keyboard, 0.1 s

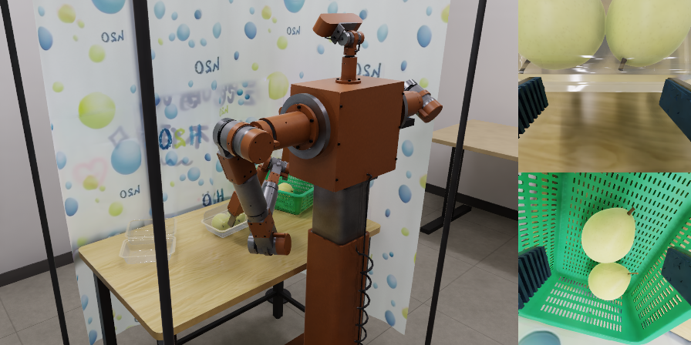R 123 664 1818, -11 98 14, -27 11 -96, 87. L -68 734 1505, -32 89 32, 70 0 71, 88. Camera 802, 0 34 94, 100 0 0

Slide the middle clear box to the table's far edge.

L> a3 f1 w5 q2
